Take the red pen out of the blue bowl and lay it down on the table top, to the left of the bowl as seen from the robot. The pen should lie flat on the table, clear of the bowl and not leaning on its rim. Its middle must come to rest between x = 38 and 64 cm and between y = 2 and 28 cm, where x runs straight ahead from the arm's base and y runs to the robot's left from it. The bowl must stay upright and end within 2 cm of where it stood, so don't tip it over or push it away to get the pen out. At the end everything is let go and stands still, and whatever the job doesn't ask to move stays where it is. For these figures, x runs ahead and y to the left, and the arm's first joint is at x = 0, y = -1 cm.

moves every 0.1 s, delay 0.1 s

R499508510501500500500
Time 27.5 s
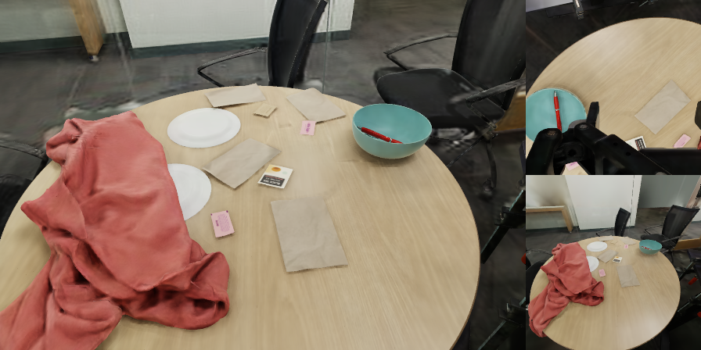C541 R577531364499599484440486421088e671431305

R497515519502500500500
R496525530503499500500
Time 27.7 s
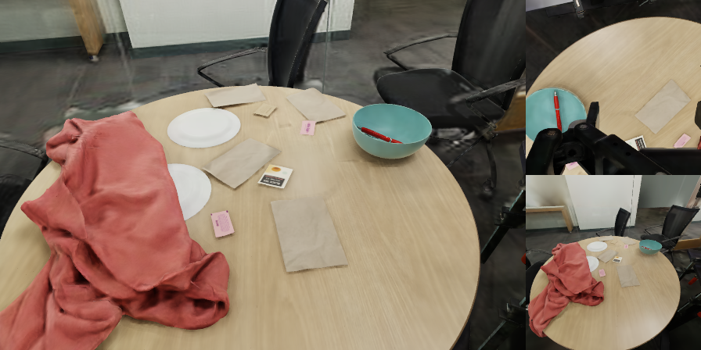C541 R576532364499599484440486421088e670431306

R497532538503499499500
R498534540503498499500
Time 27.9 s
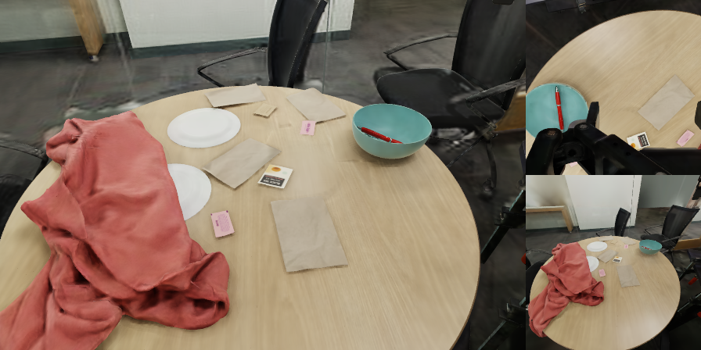C541 R575535368498599485440487421088e667430308

R498535541503498498495
R497535541504498498495
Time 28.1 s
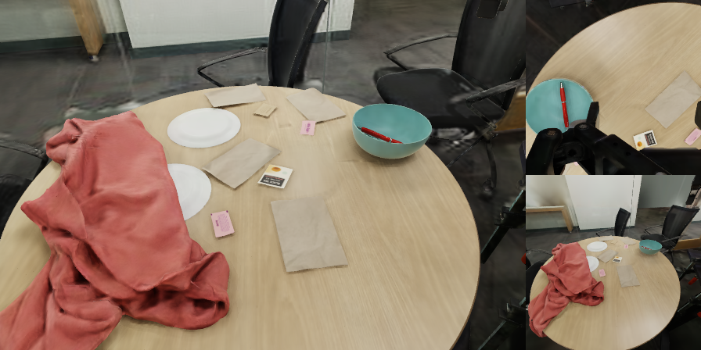C541 R574541373498599487440488421086e662429311

R497535543504498498500
R498524533503498498500
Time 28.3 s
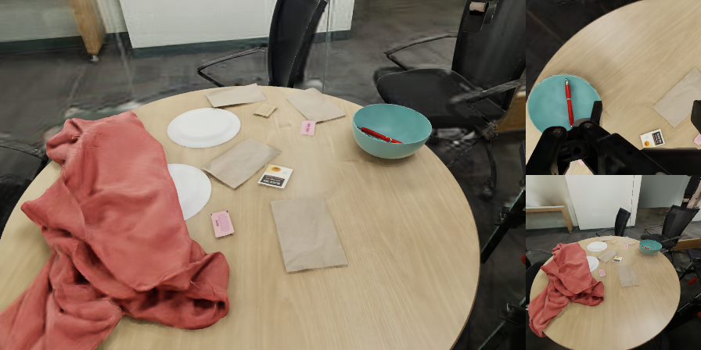C541 R574545377498599488440489421082e658428314

R498525533503498498495
R497527535503498499495
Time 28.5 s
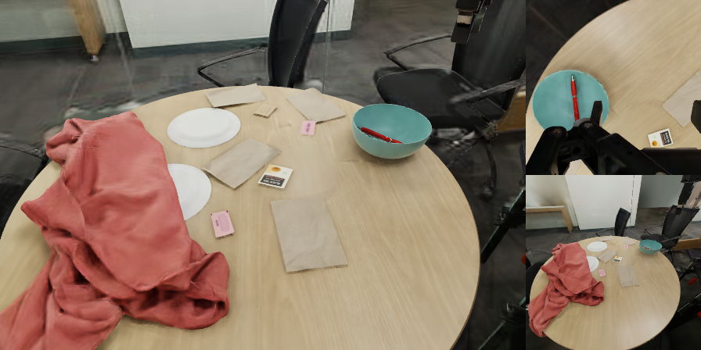C541 R574550381498599489440490420082e653428317

R496532539503498499500
R498525531502498499500
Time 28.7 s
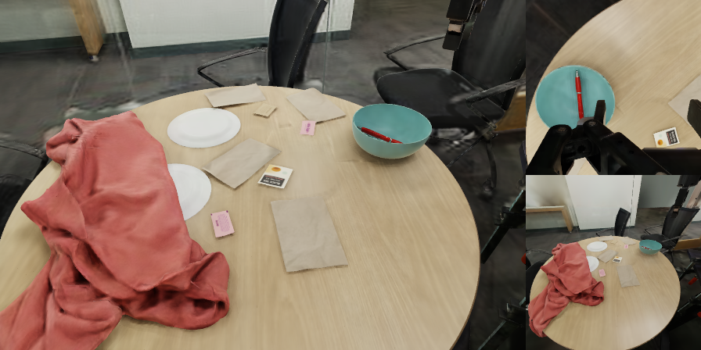C541 R573553385498600491441491420077e649428319

R497529531
R495531531502499499500
